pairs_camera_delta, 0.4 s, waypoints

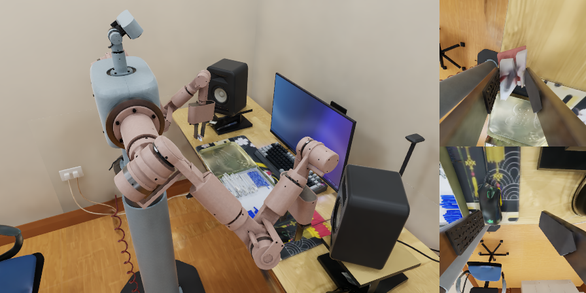R 237 271 1054, -1 84 55, 38 51 -77, 82. L -110 -59 1669, -12 87 48, 77 -22 60, 35. Camera 953, 0 -83 -56

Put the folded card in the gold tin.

R: position x=+2 y=-1 z=-1 | L: position x=+19 y=+26 z=-54 rotation rx=-3.0 ry=+5.9 rz=+2.2 grip=-8
